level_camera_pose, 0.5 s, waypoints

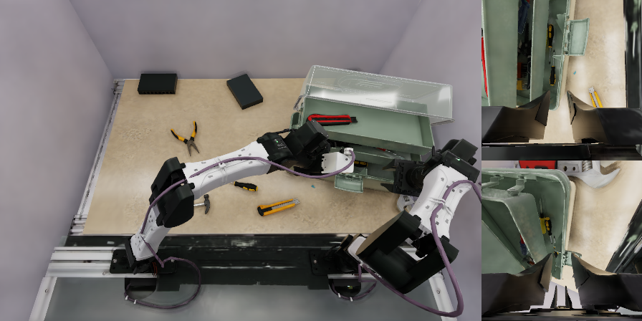R 449 713 329, 10 92 38, -17 39 -90, 40. L 220 699 370, 68 70 22, -7 36 -93, 38. Camera 864, 0 88 48, 100 0 0
R612678332510592538483539410040 L555675342568570522493536407038

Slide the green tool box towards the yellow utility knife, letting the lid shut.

R611679332508592538482539410038 L553678344556580522482538409038
